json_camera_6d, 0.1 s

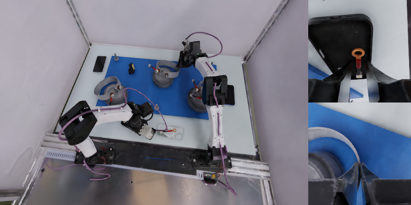R 162 -249 1122, -42 -20 89, 91 -8 41, 5. L -123 135 968, 1 47 88, -53 75 -39, 24. Camera 937, -1 -47 -88
{"right": {"position": [0.162, -0.249, 1.122], "rotation": [0.008, -0.977, -0.212, 0.909, -0.082, 0.410], "gripper": 0.005}, "left": {"position": [-0.123, 0.135, 0.968], "rotation": [0.847, 0.464, -0.257, -0.531, 0.753, -0.389], "gripper": 0.024}}

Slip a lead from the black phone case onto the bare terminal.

{"right": {"position": [0.162, -0.249, 1.122], "rotation": [0.009, -0.977, -0.212, 0.908, -0.081, 0.410], "gripper": 0.000}, "left": {"position": [-0.124, 0.133, 0.972], "rotation": [0.854, 0.456, -0.251, -0.520, 0.756, -0.398], "gripper": 0.023}}
